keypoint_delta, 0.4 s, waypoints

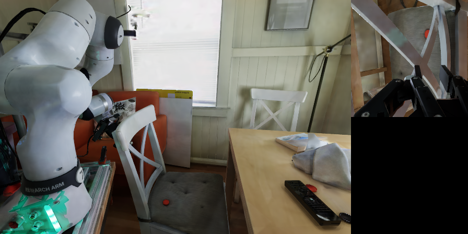R -239 444 825, 68 65 -34, -62 76 19, 33. Camera 419, 0 31 95, 100 1 0

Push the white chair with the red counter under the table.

R510518504505487498516485495
